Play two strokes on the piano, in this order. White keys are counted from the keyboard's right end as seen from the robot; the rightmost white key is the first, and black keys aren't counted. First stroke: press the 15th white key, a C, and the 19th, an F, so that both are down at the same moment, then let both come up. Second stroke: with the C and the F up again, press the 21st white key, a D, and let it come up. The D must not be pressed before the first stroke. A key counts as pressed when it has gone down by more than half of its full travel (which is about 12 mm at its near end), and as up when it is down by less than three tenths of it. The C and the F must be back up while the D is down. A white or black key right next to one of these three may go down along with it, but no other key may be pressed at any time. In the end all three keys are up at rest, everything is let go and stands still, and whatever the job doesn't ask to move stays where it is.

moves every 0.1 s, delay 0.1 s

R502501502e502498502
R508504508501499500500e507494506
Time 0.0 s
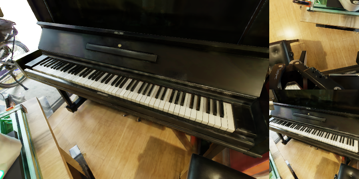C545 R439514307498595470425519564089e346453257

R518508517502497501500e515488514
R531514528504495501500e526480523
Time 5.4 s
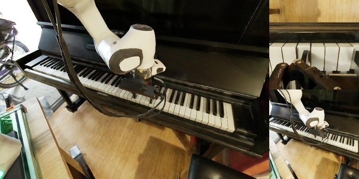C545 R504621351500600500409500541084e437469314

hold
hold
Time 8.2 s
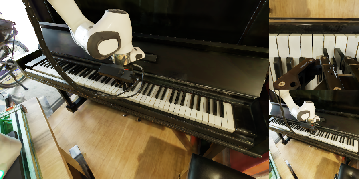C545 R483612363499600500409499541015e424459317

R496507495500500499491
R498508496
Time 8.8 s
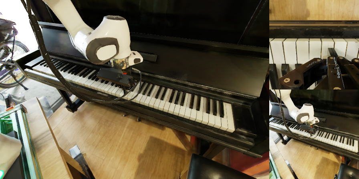C545 R482617362499600500409499541000e426461318

R503506497
R503507497
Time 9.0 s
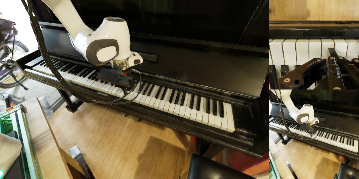C545 R482617362499600500409499541000e426462318

R502506498
R502504498
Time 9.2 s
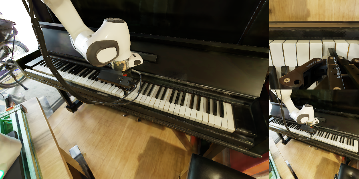C545 R482618361499600500409500542000e427462319

R502502499
R502500499
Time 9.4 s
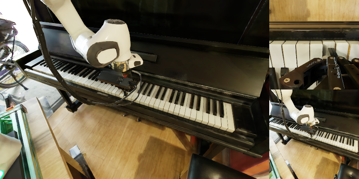C545 R482619361499600500409499542000e427463319

hold
hold
hold
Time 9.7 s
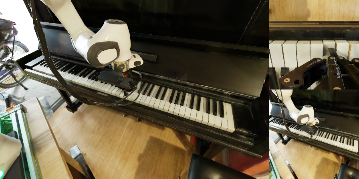C545 R482619361500600500409500541000e427463319

hold
hold
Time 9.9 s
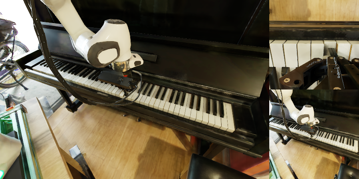C545 R483619361500600500409500541000e427463319

hold
hold
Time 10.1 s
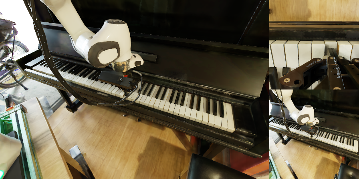C545 R483619361500600499409500541000e428463319

R499486500
R499472500
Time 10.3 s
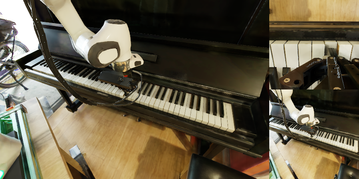C545 R483619361500600499409500541000e428463319

R497456498
R494443494
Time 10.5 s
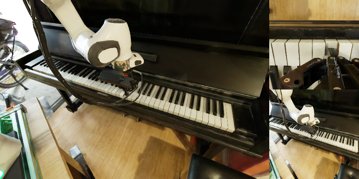C545 R484617361500600500409500541000e427462318

R489441487500500501540
R484445480500500501540
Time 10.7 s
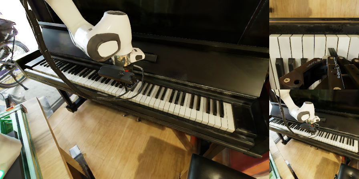C545 R485611362501600500409501542002e424458315

R483460481500500502540
R484475485500499502540
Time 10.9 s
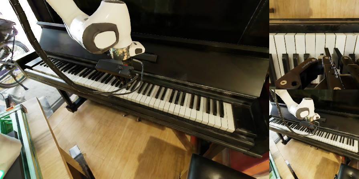C545 R485604360501600500409501542018e420454312

R486486490500498502540
R488492494500498502540
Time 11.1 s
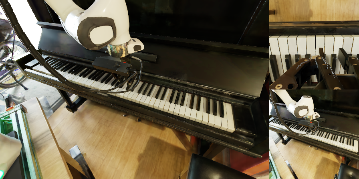C545 R484601358501600500410501543037e418452310

R489493496500498502540
R491493497500498502538
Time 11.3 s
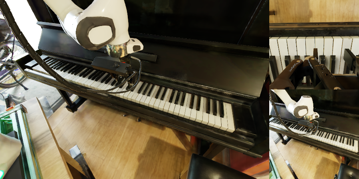C545 R483601358501600500410501543056e417452310

R492492497500498501528
R494493498500499501519
